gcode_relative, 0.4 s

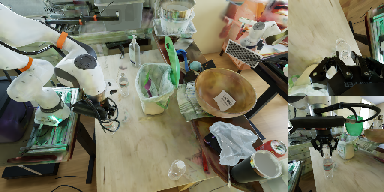R 367 -182 189, 0 0 -100, -93 36 0, 46. Camera 528 -599 880, 4 60 -80, 100 -7 0

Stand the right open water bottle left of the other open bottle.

G91 G1 X0.3 Y0.1 Z-0.4 A0.0 B0.0 C0.0 S43.3
